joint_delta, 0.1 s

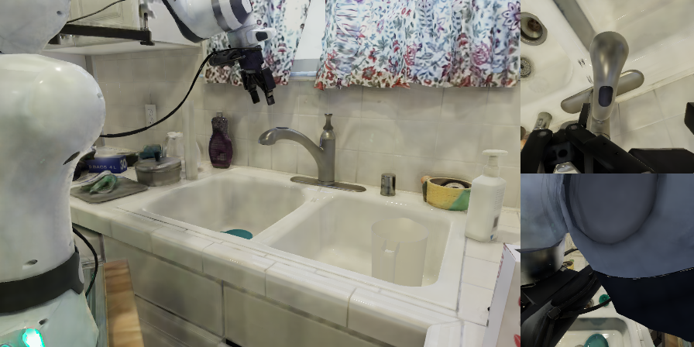R joints 45 18 -3 -95 -16 128 50, 555 453 277, 33 2 -94, -6 100 1, 88. Camera 101 -483 332, 41 88 -25, 90 -43 0

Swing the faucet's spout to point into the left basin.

R501509500512493496506500
